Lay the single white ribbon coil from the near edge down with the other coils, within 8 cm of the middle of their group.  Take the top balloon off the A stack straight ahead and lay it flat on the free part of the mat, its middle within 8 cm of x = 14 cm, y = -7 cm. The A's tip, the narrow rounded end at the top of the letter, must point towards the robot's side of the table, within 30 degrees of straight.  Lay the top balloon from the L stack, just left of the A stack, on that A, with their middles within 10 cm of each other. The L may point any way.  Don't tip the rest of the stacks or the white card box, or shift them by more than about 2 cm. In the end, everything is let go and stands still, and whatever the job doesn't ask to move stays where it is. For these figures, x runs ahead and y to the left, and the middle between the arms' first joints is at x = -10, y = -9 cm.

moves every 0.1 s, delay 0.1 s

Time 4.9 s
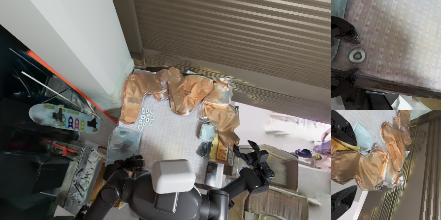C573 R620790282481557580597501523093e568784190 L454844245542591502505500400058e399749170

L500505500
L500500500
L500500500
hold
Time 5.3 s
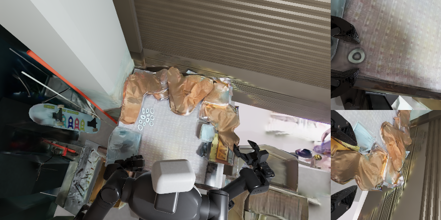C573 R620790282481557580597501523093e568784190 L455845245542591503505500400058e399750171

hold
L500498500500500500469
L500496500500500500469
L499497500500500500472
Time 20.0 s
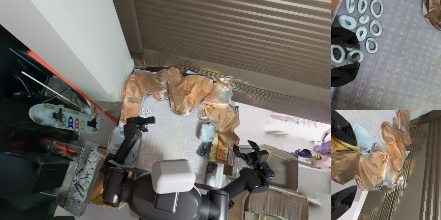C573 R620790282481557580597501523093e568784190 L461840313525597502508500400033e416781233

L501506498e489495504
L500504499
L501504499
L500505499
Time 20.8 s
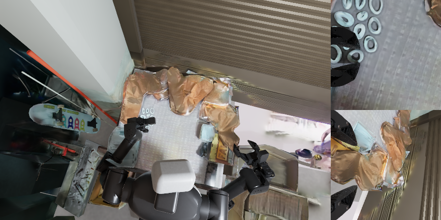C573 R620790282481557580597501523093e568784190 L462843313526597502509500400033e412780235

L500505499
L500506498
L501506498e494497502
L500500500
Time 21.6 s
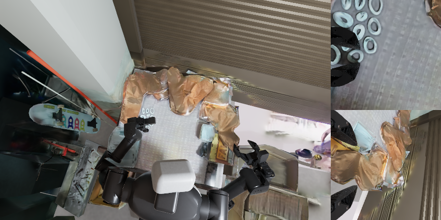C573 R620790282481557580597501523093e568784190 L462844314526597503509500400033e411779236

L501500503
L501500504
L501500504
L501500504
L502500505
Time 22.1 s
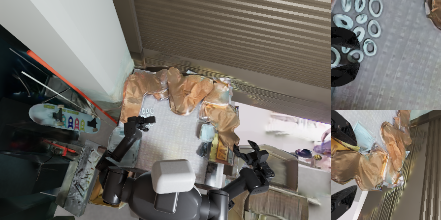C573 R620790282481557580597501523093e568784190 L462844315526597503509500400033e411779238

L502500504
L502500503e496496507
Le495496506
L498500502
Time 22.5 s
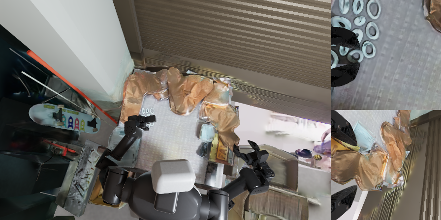C573 R620790282481557580597501523093e568784190 L462844317526596503509500400033e411778240

hold
hold
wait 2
L500500500500500500514
L500500500500500500508
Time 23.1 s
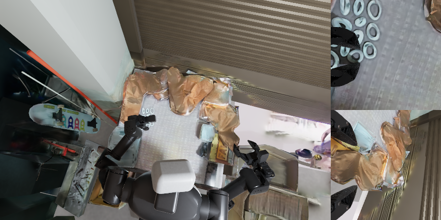C573 R620790282481557580597501523093e568784190 L462844317526597503509500400034e410777240

L500500500500500500505
hold
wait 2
L500490500
L500480500
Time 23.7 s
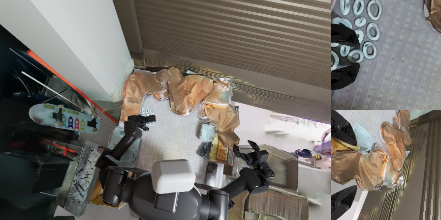C573 R620790282481557580597501523093e568784190 L462843317526597502509500400041e410777241

L487467503
L473459505
L464456508e464476508
L464456507e461471509
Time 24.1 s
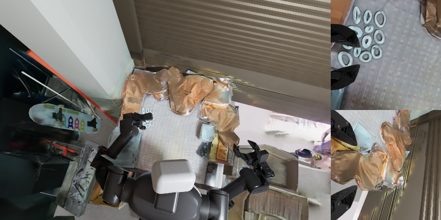C573 R620790282481557580597501523093e568784190 L456830318527596501508499400041e404773242

L462455508
L463455508
L478473505
L492491503e490489503
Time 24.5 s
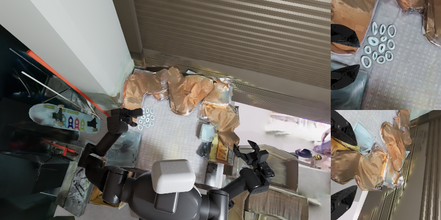C573 R620790282481557580597501523093e568784190 L443815320526596502509499400041e392764245

Le494494502
hold
hold
hold
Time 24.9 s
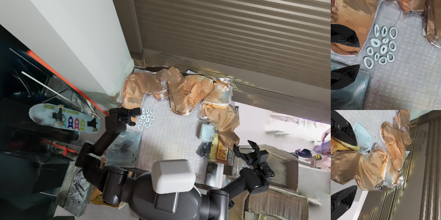C573 R620790282481557580597501523093e568784190 L441813320526597503509500400041e389761245

hold
hold
R498502504500499500500e500500502
R493507515500496500500e501501507
R484514530501492500500e502501515
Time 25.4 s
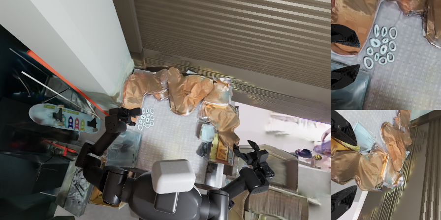C573 R620790283480557580597501523093e568784190 L441813320526597503509500400041e389761245

R473520545501488500500e502501522
R461524557501484500500e503500528
R449526566502481499500e504499533
R437527569502478498500e503497536
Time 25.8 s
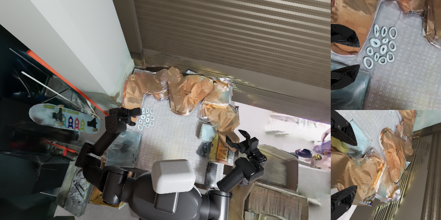C573 R608799303466556575591499542093e569784200 L441813320526597503509500400041e389761245

R425528569502476496500e503495539
R417527565503475495500e503493541
R412527556503474494500e502490541
R412528546503474492500e502488540
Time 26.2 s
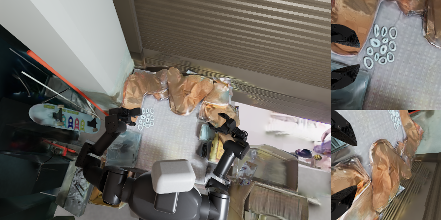C573 R577811330446556563572491569093e570781215 L441813320526597503509500400041e389761245

R416528535503475491500e502486538
R424529522503476491500e501485535
R435529512502478491500e501485532
R448529505502481492500e501485528
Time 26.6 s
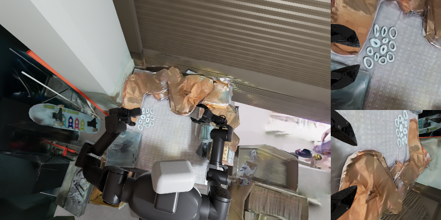C573 R547820343436560547545480587093e570777228 L441813320526597503509500400041e389761245

R461526500502484492500e501487523
R474523496501488493500e501489518
R483516497501491495500e500491514
R492510498500494497500e500494509
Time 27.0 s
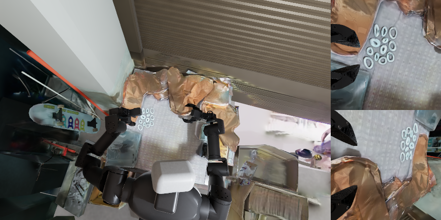C573 R529832343433566533520474594093e570772237 L441813320526597503509500400041e389761245

R497504499e500497505
hold
hold
hold
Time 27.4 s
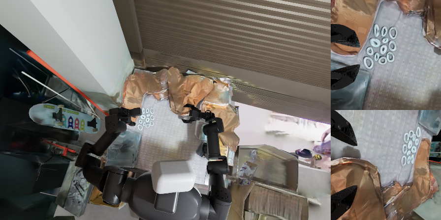C573 R528833343433568530516473595093e570770239 L441813320526597503509500400041e389761245

hold
R499501501500500500460
R499503502500501500460
R499504503500501500460
R499505502500500500474e506494505
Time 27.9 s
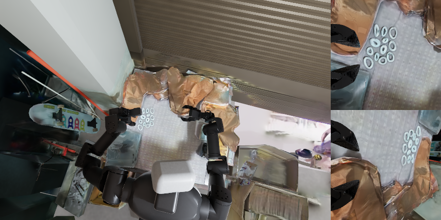C573 R527834343433568531517473595063e570770240 L441813320526597503509500400041e389761245

R499504502500500499489e508493506
R502506502499500498495
R500505501
R501504501
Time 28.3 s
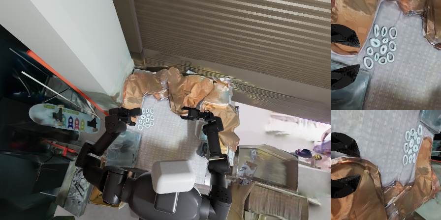C573 R527836344434568531517474595044e572769241 L441813320526597503509500400041e389761245

R500504501
R500503501
R499503501e507495504
R500504500e508494504
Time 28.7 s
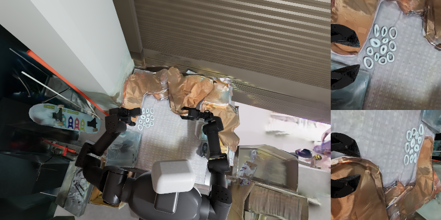C573 R526837345433568531517474595044e572768243 L441813320526597503509500400041e389761245

R503507499
R502506499
R501505500
R500505500
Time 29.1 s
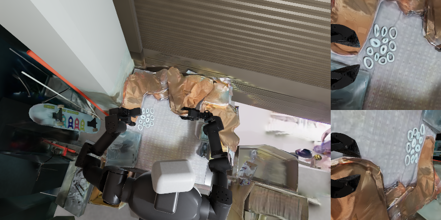C573 R527839344434568531517474595044e573766244 L441813320526597503509500400041e389761245

R500505501
R500504501
R501505500
R501506500e503494505
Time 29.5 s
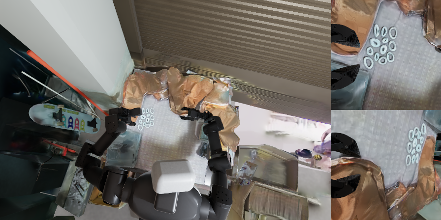C573 R527840345433568531517474595044e573766245 L441813320526597503509500400041e389761245

R501507499e503494506
R500500500500500500500
R500500500500500500500
hold
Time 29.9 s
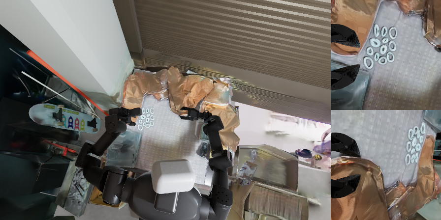C573 R526840345433567531517473595044e573764246 L441813320526597503509500400041e389761245

hold
R501502498500500500489
R500503496500500500489
R500504494500500500491
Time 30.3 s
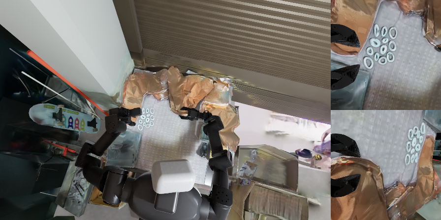C573 R526840345433567531517473595042e573764246 L441813320526597503509500400041e389761245

R501504496
R502503496499500499487
R502503495499500499488
R501504494500500500491
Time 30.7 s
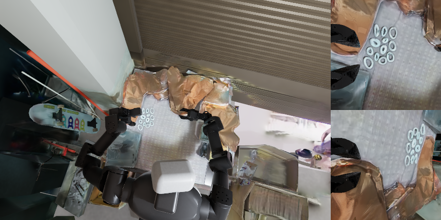C573 R525840344433567531517473595031e574765245 L441813320526597503509500400041e389761245

R501505495
R502505495499500500487e507499497
R502505494499500499488e509499497
R502506492499499498491
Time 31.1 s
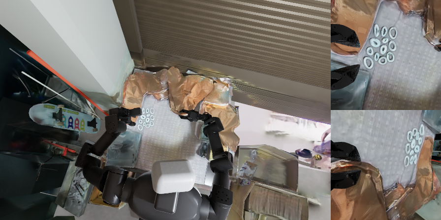C573 R525841343432566532518472595017e575766243 L441813320526597503509500400041e389761245

R501506493
R501506495499500500488
R502505496499500500489
R502505497499501499492
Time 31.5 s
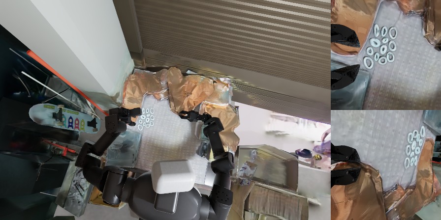C573 R525841342432567531517472595009e577766242 L441813320526597503509500400041e389761245

R502504497499501499492
R502504497499500500492
R502504498
R502503499
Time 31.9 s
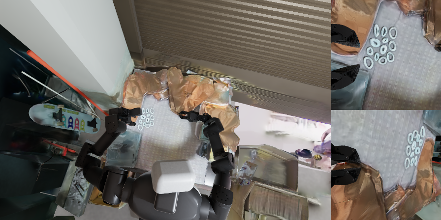C573 R525841341432566531517473595009e577766242 L441813320526597503509500400041e389761245

R502503498
R502503498
R502503499
R502503499
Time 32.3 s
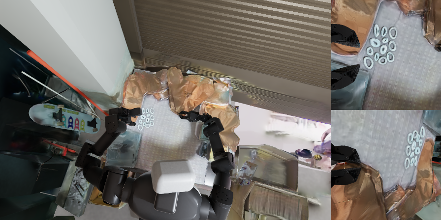C573 R525841341432566531517473595009e577766242 L441813320526597503509500400041e389761245

R502503499
R502503499
R501489496
R501475494498500498492
R499464495499499499492
R495458498500498501492
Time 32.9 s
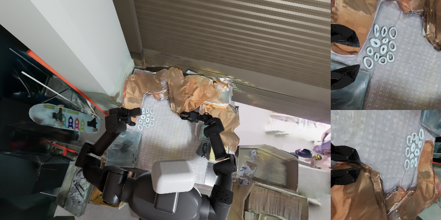C573 R526837339434569529516476596008e581767239 L441813320526597503509500400041e389761245

R496460495499498501492
R498461493499499500492
R497460489499499500492
R496459486498498501492
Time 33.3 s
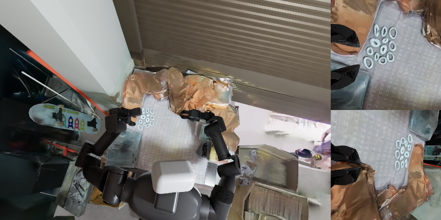C573 R525822336433570525515479597008e586766235 L441813320526597503509500400041e389761245

R496460483498497501492
R497460483498497501492
R497461482498497501492
R497461482498498501492
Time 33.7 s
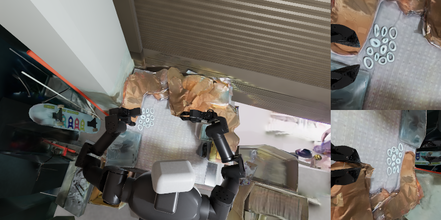C573 R524810329432571520512484598008e591765233 L441813320526597503509500400041e389761245

R497460482498498501492
R497460482498497501492
R497461480498497500492
R497462479498498500492
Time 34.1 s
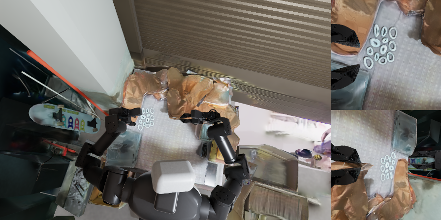C573 R523796321431571514509489599009e595762232 L441813320526597503509500400041e389761245

R495464476498498501492
R495467474498497501492
R495469471498497500492
R495470471498498500492
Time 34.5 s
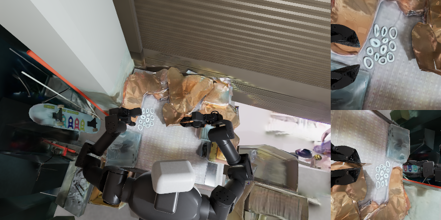C573 R521782309430571507505496600009e599759232 L441813320526597503509500400041e389761245

R494471470498497500492
R495472469498497500492
R497482482
R499492495
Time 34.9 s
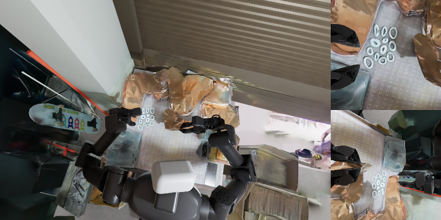C573 R519772298430571501502500600009e601757231 L441813320526597503509500400041e389761245

R500497499
R500497499
hold
hold
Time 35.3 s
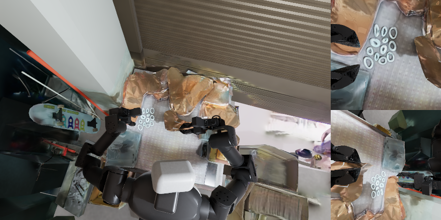C573 R519771297430571501502500600009e602756231 L441813320526597503509500400041e389761245

hold
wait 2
R500503499e500501498
R501510497e501505492
R502521493e501510483
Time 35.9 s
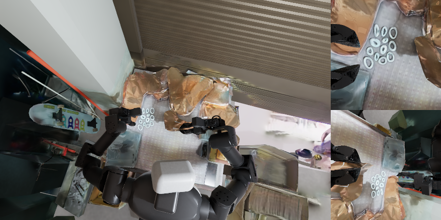C573 R519772297430571502502499600009e602757230 L441813320526597503509500400041e389761245

R504530489500501500492e502514474
R504538483e503515465
R504543477500501501492e504515457
R504547470501501501492e504514451
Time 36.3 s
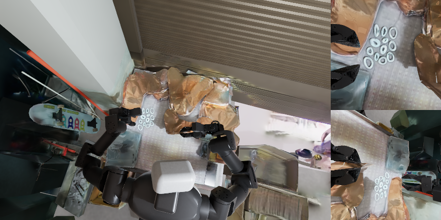C573 R521783292430571504502497600009e603761220 L441813320526597503509500400041e389761245

R503548463e503510447
R500547456499499500492e503506447
R498543452499498500492e503500447
R496538448499498501492e503495447
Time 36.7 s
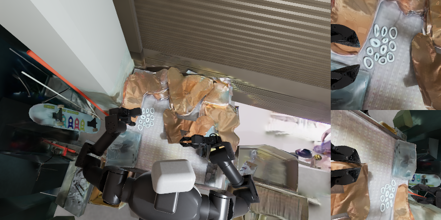C573 R521801278429571505502495600009e604764199 L441813320526597503509500400041e389761245

R493533445500497502492e503490449
R491527444499496502492e503486453
R490520445498496502492e503484459
R489513449499497503492e503483464
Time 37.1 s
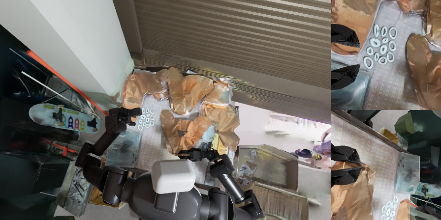C573 R518813258427569502497494600009e605760181 L441813320526597503509500400041e389761245

R489509454499497503492e502483470
R490506461499497503492e502485477
R492502471499498502492e502488484
R496501482e501493491
